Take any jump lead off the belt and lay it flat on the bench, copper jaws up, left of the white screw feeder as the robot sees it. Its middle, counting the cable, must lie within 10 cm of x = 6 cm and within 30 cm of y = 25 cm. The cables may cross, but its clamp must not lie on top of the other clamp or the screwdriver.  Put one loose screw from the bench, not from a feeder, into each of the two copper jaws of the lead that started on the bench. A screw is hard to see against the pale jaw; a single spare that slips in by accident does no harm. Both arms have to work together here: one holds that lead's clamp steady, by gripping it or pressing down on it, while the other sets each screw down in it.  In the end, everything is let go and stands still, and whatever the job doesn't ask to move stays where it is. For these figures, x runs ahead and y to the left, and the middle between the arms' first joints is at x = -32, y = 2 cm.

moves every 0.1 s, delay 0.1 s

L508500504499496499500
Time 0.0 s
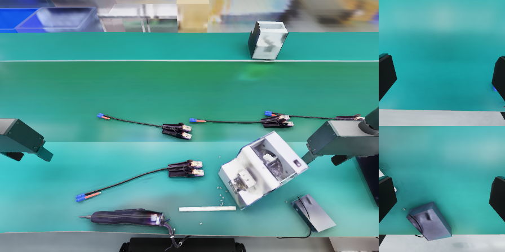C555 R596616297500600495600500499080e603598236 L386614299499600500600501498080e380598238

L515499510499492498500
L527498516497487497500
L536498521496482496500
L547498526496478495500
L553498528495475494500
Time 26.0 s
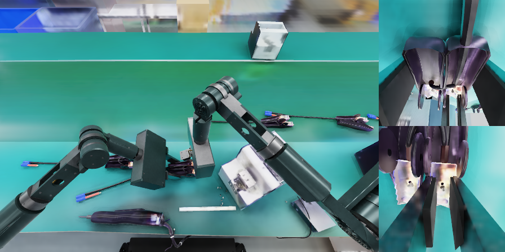C555 R507635302500600500484500599010e574582255 L490637298558582503494501600045e394602234

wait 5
R500495500 L500500500500500500521
R500490500 L500500500500500500521
R500484500 L500500500500500500506
R500480500
R499476501501500500507 L496493500
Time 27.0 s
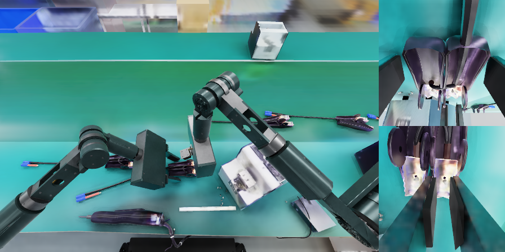C555 R507631302500600499484501599010e574581256 L490637298558582503494501600066e393602234

R499473501501500500507 L493486499
R499476501 L489475499
R500480501 L486467500
R500486500 L487466501
R499491501 L488468500e505497504
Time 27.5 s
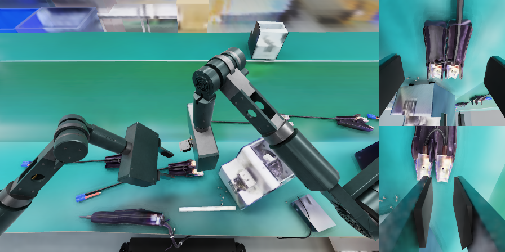C555 R507619302500600500484500599017e573577259 L485625297558582503494501600066e392601236

R500495501e504494505 L491476500e509499502
Re505495505 L495484501
L498492501
L500498501
hold
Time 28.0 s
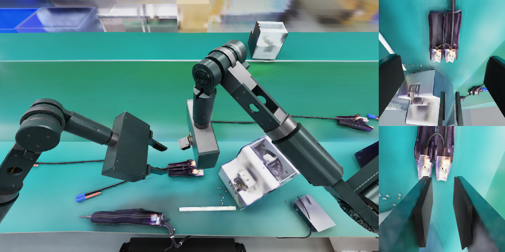C555 R507616302500600500483500599017e573575260 L481616297558582503494500600066e393600238

hold
hold
hold
hold
hold
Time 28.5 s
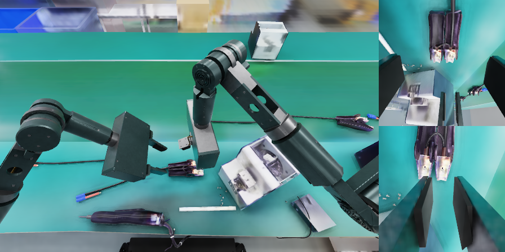C555 R507616302500600500484500599017e573575260 L481616297558582503494500600066e393600238

hold
hold
hold
hold
hold
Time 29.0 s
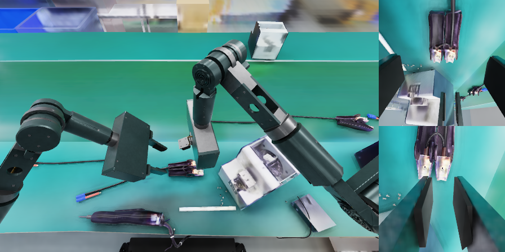C555 R507616302500600500484500599017e573575260 L481616297558582503494500600066e393600238

hold
hold
hold
hold
hold
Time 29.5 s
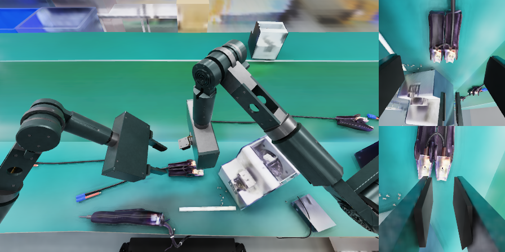C555 R507616302500600500484500599017e573575260 L481616297558582503494500600066e393600238

done
